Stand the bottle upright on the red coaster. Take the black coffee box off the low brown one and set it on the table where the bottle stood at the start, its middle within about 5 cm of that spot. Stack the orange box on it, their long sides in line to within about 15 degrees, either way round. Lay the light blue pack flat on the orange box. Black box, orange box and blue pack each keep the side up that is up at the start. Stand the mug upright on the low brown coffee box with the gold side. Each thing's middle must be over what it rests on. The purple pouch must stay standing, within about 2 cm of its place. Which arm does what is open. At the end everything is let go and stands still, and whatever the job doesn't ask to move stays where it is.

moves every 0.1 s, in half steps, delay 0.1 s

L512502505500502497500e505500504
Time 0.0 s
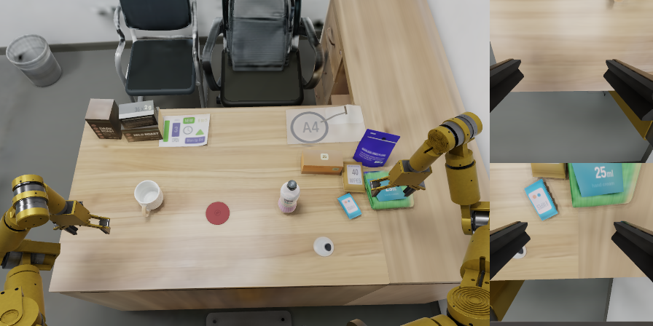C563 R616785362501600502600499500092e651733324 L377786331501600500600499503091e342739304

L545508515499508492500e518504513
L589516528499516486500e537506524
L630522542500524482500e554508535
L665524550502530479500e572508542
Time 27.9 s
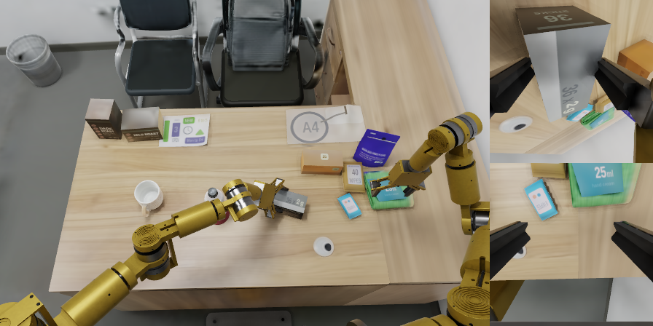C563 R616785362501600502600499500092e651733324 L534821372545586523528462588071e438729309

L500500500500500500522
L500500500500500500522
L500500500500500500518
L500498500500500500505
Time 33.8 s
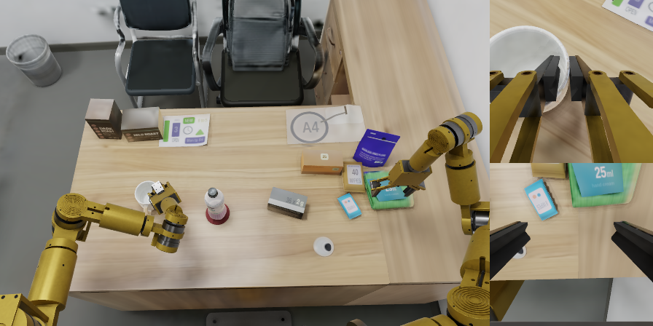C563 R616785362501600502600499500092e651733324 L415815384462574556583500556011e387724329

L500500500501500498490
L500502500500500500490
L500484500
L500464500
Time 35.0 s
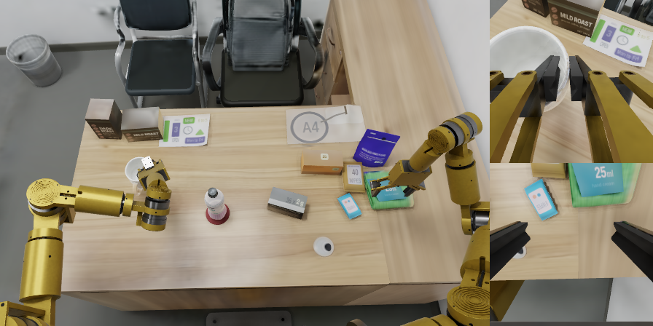C563 R616785362501600502600499500092e651733324 L414786396469575559589501546011e378705331

L486420572503508500490
L485422574503508500490
L485426576503508497490
L482426580503506497490
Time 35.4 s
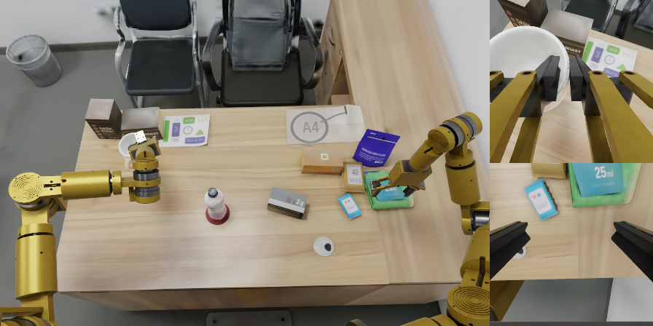C563 R616785362501600502600499500092e651733324 L411771411473575561592501539011e374696331

L483436570503504500490
L486446559503504500490
L494470532
L498488509
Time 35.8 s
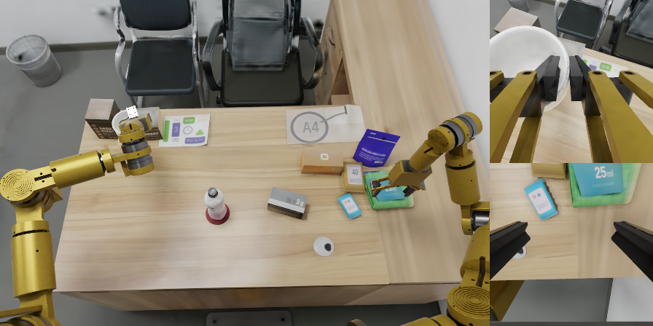C563 R616785362501600502600499500092e651733324 L407760424476574562593500536011e373690330

hold
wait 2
L502506504500502500490e500502500
L506524515496506499490e504510501
L509548526490510499490e510520503
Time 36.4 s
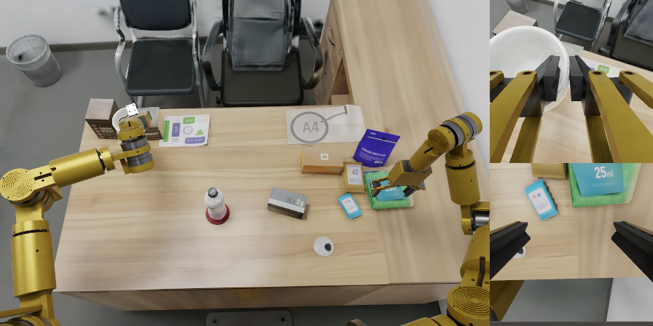C563 R616785362501600502600499500092e651733324 L409760426477575563594500534011e373691331

L510566537487514497490e515528504
L510576547488518495490e516534506
L501578558493518496490e517540504
L493576564497518497490e520544504
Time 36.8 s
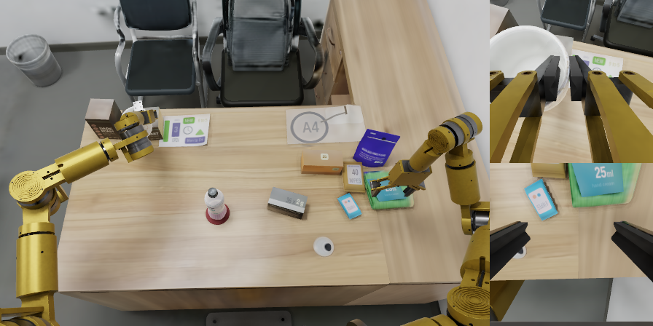C563 R616785362501600502600499500092e651733324 L411773436487580559598499522011e376696331

L484566568501516498490e521544502
L473554569506514500490e520542501
L467540567510512501490e517538499
L463528556510510503490e514534499
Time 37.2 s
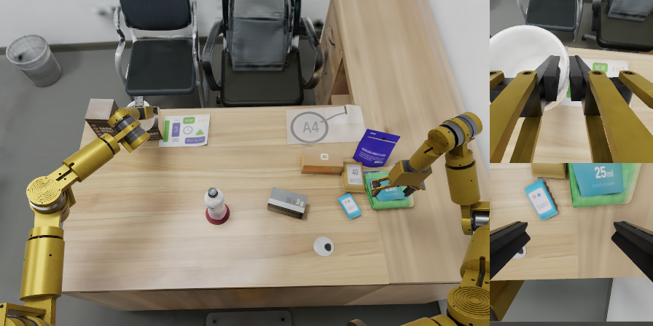C563 R616785362501600502600499500092e651733324 L408785451496578562600498508011e380705332

L466518540507506504490e510526498
L479510522504502501490e506516500
L492506506e498506499
hold
